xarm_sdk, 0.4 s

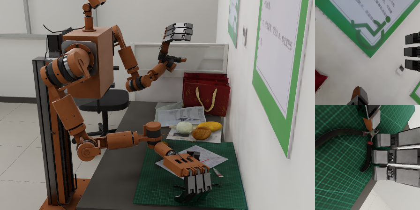R 539 -480 6, -2 8 -100, 23 97 7, 18, tips -137 -59 124, -122 -83 116, -96 -107 115, -72 -131 106. L 460 401 409, 93 2 -38, 38 -2 92, 121, tips -131 38 143, -217 178 107, -191 209 105, -162 233 93. Camera 517 -1776 866, -10 93 -34, 99 10 0
right.set_servo_cartesian([539.1, -480.2, 5.8, 175.8, -2.1, 166.7])
right.set_gripper_position(134)
right.move_thumb(-137.1, -59.1, 123.7)
right.move_index(-122.4, -83.2, 115.9)
right.move_middle(-95.5, -106.7, 115.0)
right.move_ring(-72.4, -131.1, 106.0)
left.set_servo_cartesian([460.4, 400.6, 409.5, 112.3, -1.7, 90.5])
left.set_gripper_position(850)
left.move_thumb(-131.2, 38.1, 143.2)
left.move_index(-216.8, 178.3, 106.5)
left.move_middle(-191.2, 208.6, 104.9)
left.move_ring(-161.8, 233.2, 93.0)

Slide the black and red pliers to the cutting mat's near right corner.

right.set_servo_cartesian([527.4, -490.1, 4.9, 176.1, -2.3, 166.7])
right.set_gripper_position(128)
right.move_thumb(-136.9, -58.7, 124.3)
right.move_index(-122.8, -83.6, 116.5)
right.move_middle(-95.3, -106.5, 115.2)
right.move_ring(-72.2, -130.9, 105.9)
left.set_servo_cartesian([460.9, 403.4, 410.0, 112.3, -1.9, 90.6])
left.move_thumb(-131.5, 37.7, 143.3)
left.move_index(-216.1, 177.8, 107.2)
left.move_middle(-190.6, 208.1, 105.5)
left.move_ring(-161.6, 233.1, 93.2)
